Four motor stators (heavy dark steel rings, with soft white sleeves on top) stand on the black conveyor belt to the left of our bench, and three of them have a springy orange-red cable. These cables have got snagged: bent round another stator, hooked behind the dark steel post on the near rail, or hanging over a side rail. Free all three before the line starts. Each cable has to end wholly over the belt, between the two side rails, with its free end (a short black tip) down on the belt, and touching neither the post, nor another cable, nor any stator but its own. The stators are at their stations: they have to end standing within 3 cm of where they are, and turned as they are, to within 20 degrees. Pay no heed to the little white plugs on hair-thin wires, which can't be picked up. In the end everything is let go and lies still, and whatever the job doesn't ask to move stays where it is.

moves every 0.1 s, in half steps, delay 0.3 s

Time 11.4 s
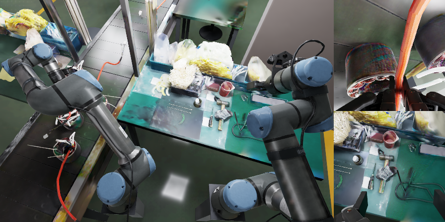C558 R598666378503587549600500493087 L365745420536572441593475527010

L454496506503558538490
L454496506503558538490
L458502507512548529490
L465512509520542520490
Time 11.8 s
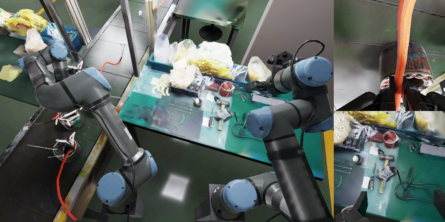C558 R598666378503587549600500493087 L357746420497576435600496492010

L475530508540530503490
L481546508551522490490
L489556511560516479490
L491558515558514477490
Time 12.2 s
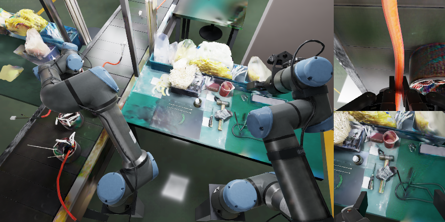C558 R598666378503587549600500493087 L350748422466579448592515463010

L495548514551510480490
L497538514541506483490
L501524508525502488490
L500514504515502493490
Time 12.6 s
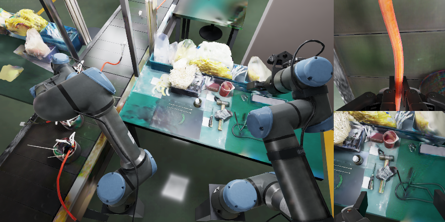C558 R598666378503587549600500493087 L348758424473595484590519460010

L500504500506500498540
L498500500502500500540
L498498498500500500540
L498498500500500500534
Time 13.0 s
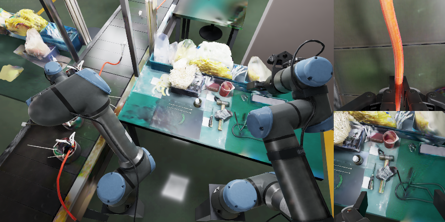C558 R598666378503587549600500493087 L348763426480598500590518461010

L498498500500500500521
L498498500500500500509
hold
hold
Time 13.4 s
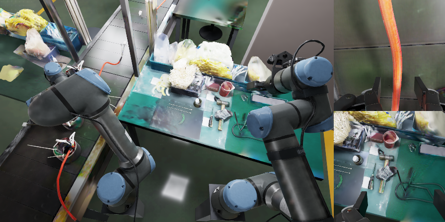C558 R598666378503587549600500493087 L348763426480598500590518461051

L502478500
L504460500
L509420493500498500500
L513396485
L517374464502494498500
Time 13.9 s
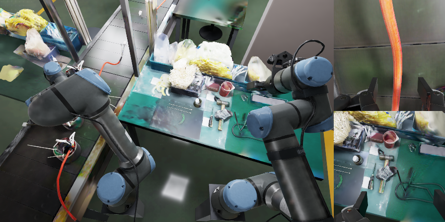C558 R598666378503587549600500493087 L348761425480598500590518461056

L516374449504492496500
L516386424505486494486
L517404410505486494486
L519436388505482492486
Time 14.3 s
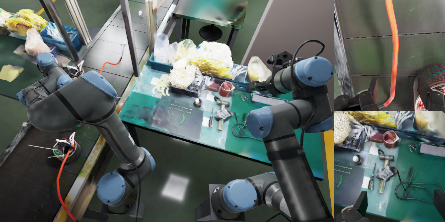C558 R598666378503587549600500493087 L351742421481598500591518463056

L522460376505480492500
L525486363507478489500
L524494358507476489500
L524500356509476489500
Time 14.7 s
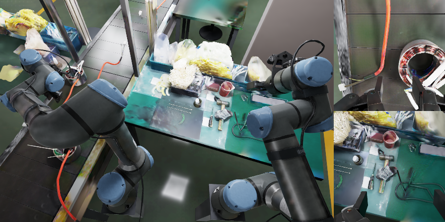C558 R598666378503587549600500493087 L354726404485599502595515473042

L524500356507476489500
L526502355509478489500
L526502355507476489500
L526502355507476489500
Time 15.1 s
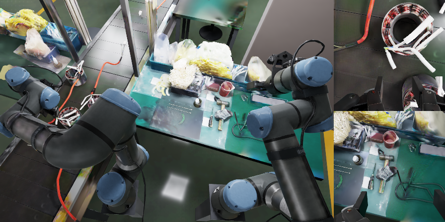C558 R598666378503587549600500493087 L358724378491600505599509488042

L524500356507476489500
L524500356509478489500
L524502356509476489500
L526502357507476489500
